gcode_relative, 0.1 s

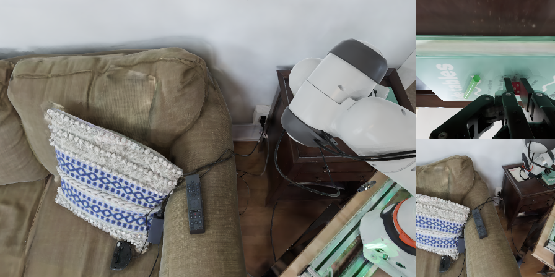R 266 -409 41, -40 -55 -73, 81 -59 0, 14. Camera 209 473 965, 36 -31 -88, -65 -76 0

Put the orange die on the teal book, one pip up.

G91 G1 X-0.4 Y0.4 Z0.0 A0.0 B0.0 C-0.2 S0.1
